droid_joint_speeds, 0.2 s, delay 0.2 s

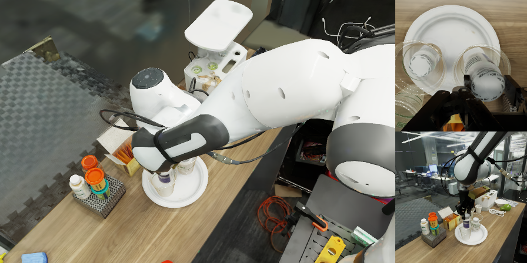R joints 24 25 -19 -116 11 139 -2, 596 57 167, -2 0 -100, 1 100 0, 40. Camera 242 396 978, 34 -49 -80, -82 -57 0

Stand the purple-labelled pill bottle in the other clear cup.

[-0.05, 0.18, 0.07, 0.03, 0.07, 0.15, -0.04, 0.99]
